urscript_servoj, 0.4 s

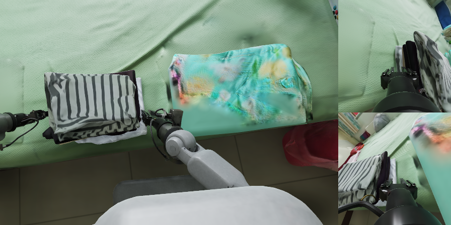R joints -56 74 -15 84 63 -15 26, 467 51 23, 62 41 -67, 4 -87 -49, 31. L joints 19 -32 52 -49 -94 31 32, 485 433 26, 36 -46 -81, 4 -86 50, 32. Camera 116 -14 1152, 29 -2 -96, -8 -100 0
servoj([-0.9795, 1.2958, -0.2635, 1.4636, 1.1022, -0.2590, 0.4483]) # right
rq_move(166) # right
servoj([0.3276, -0.5597, 0.9071, -0.8617, -1.6430, 0.5452, 0.5581]) # left
rq_move(163) # left

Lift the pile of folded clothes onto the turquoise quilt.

servoj([-0.9802, 1.2931, -0.2642, 1.4630, 1.1031, -0.2562, 0.4398]) # right
rq_move(255) # right
servoj([0.3301, -0.5588, 0.9063, -0.8688, -1.6503, 0.5431, 0.5466]) # left
rq_move(255) # left
